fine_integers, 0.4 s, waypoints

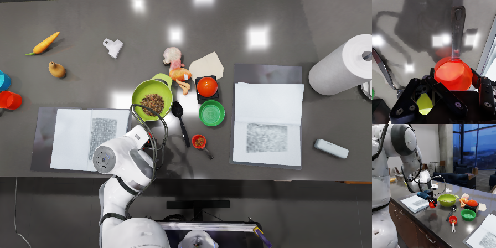R 489 218 66, 18 -3 -98, 6 100 -2, 71. Camera 448 -16 867, 13 6 -99, -4 -100 -6
48872,21783,6572,887,29592,-308,7100

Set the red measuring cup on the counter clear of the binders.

47327,15907,5468,570,29305,-59,3128
